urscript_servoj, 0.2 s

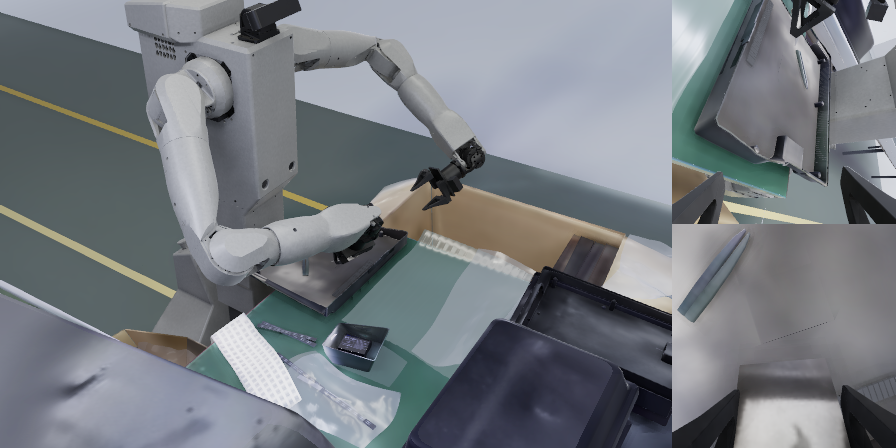R joints -55 -33 90 103 4 4 78, 336 33 75, -46 19 -87, 34 94 2, 60. L joints 40 72 -70 -85 52 33 87, 412 332 137, -40 -83 -40, -56 -13 82, 70. Camera 1219 -1352 1309, -45 69 -56, 83 55 0
servoj([-0.9631, -0.5736, 1.5675, 1.8010, 0.0711, 0.0630, 1.3606]) # right
rq_move(86) # right
servoj([0.6995, 1.2483, -1.2215, -1.4888, 0.9064, 0.5791, 1.5175]) # left
rq_move(55) # left

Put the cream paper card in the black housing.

servoj([-0.9206, -0.5332, 1.5783, 1.7772, 0.0590, 0.0284, 1.3337]) # right
rq_move(94) # right
rq_move(52) # left
